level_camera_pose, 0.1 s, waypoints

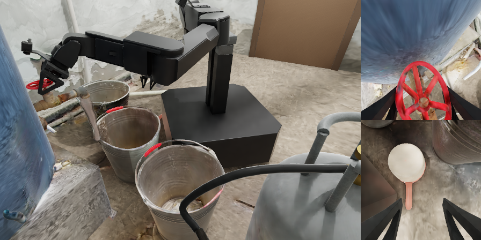R -229 686 1404, -25 87 -42, -86 0 50, 59. L -436 317 647, -64 70 -31, -43 1 90, 58. Base. Camera 956, 0 56 83, 100 0 0
R443672601475587458414500550059 L391579412436570469457501590058 B500500500

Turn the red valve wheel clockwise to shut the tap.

R443672601475587457413500550060 L391580412436571470469511594055
